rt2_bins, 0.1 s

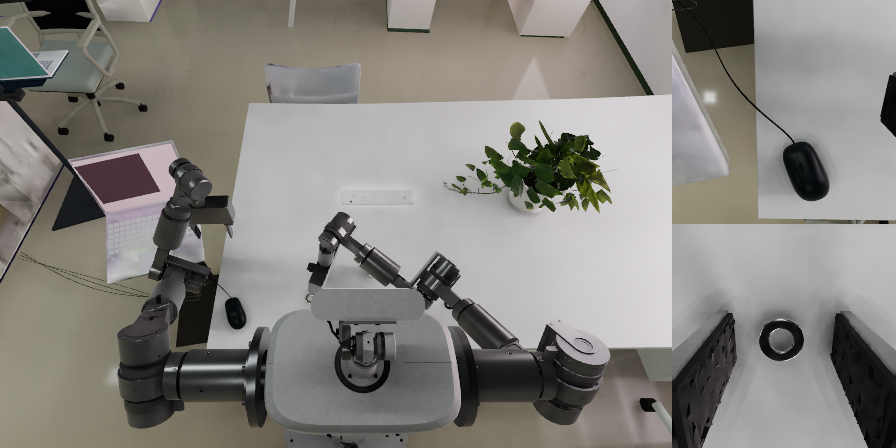R 391 92 13, 3 9 -100, 94 -34 0, 41. L 474 428 209, 0 1 -100, 3 -100 -1, 94. Camera -126 45 1249, 52 0 -85, 0 -100 0

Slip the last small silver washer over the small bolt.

0 128 128 128 128 128 128 150 128 128 128 128 128 128 0
